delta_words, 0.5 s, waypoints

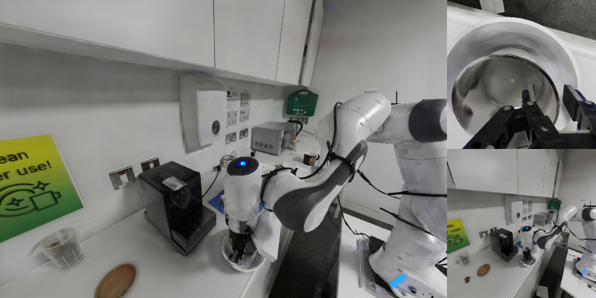R 54 482 302, 3 100 6, -42 7 -91, 35. Camera 544, 0 36 93, 100 0 0

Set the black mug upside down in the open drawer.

R right 4 up 35 away 4 tipright 1 close 1
